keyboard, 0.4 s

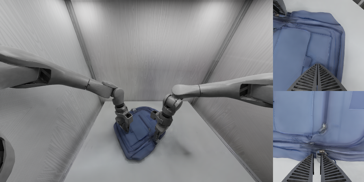R 147 613 287, -14 98 -10, 76 17 63, 18. L -74 589 329, 14 98 -15, -71 0 -70, 0. Base. Camera 675, 0 55 84, 100 0 0

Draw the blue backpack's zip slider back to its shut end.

R> a8 f1 s5 x1
